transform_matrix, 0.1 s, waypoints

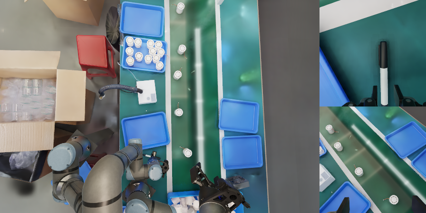R 376 -277 626, 49 3 -87, 0 -100 -3, 88. L 196 -193 57, 0 0 -100, -91 -41 0, 26. Camera 377 51 1242, 12 -5 -99, 62 -78 12
right matrix: 0.872 0.004 0.489 0.376 -0.010 -1.000 0.026 -0.277 0.489 -0.027 -0.872 0.626; gripper: 0.088
left matrix: 0.405 -0.914 0.001 0.196 -0.914 -0.405 0.002 -0.193 -0.001 -0.001 -1.000 0.057; gripper: 0.026

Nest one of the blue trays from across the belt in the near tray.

left matrix: 0.411 -0.911 0.002 0.196 -0.911 -0.411 0.001 -0.193 0.000 -0.002 -1.000 0.076; gripper: 0.033
